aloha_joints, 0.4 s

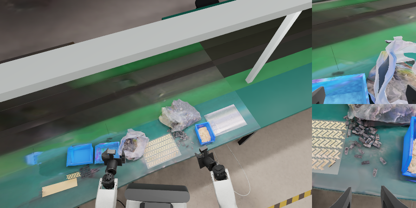R joints 22 -28 -2 117 -10 -38 26, 472 -252 135, 68 40 -62, 52 -86 1, 33. L joints -30 4 3 -125 5 27 0, 449 262 175, 92 3 -38, 2 -100 -1, 89. Camera 78 9 1430, 49 2 -87, 6 -100 1
[-0.525, 0.073, 0.060, -2.182, 0.082, 0.477, -0.004, 0.99, 0.377, -0.482, -0.041, 2.038, -0.171, -0.671, 0.459, 0.36]

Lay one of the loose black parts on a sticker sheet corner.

[-0.523, 0.074, 0.061, -2.184, 0.083, 0.481, -0.004, 0.99, 0.184, -0.738, 0.118, 1.889, -0.165, -0.652, 0.713, 0.37]
